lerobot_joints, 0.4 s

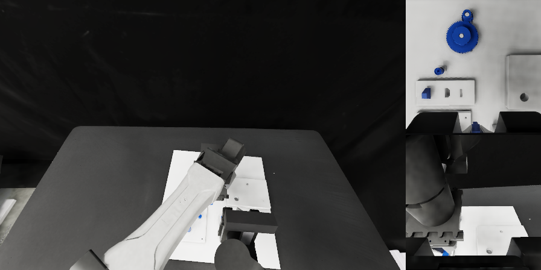R joints 48 77 39 7 49 25, 316 -76 135, 94 -9 -33, -10 -99 -1, 31. L joints -37 129 117 -63 -9 -29, 372 -27 83, 29 -3 -96, -12 -99 0, 9. Camera 187 33 632, 63 -6 -77, -5 -100 4
{"right_j1.pos": 48.0, "right_j2.pos": 76.8, "right_j3.pos": 39.3, "right_j4.pos": 7.0, "right_j5.pos": 49.5, "right_j6.pos": 24.8, "right_grip.pos": 41, "left_j1.pos": -37.1, "left_j2.pos": 128.5, "left_j3.pos": 116.7, "left_j4.pos": -63.2, "left_j5.pos": -8.7, "left_j6.pos": -29.3, "left_grip.pos": 13}

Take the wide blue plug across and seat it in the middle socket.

{"right_j1.pos": 35.9, "right_j2.pos": 67.7, "right_j3.pos": 42.2, "right_j4.pos": -6.6, "right_j5.pos": 34.3, "right_j6.pos": 19.0, "right_grip.pos": 41, "left_j1.pos": -36.7, "left_j2.pos": 129.0, "left_j3.pos": 117.4, "left_j4.pos": -63.6, "left_j5.pos": -8.9, "left_j6.pos": -28.8, "left_grip.pos": 0}
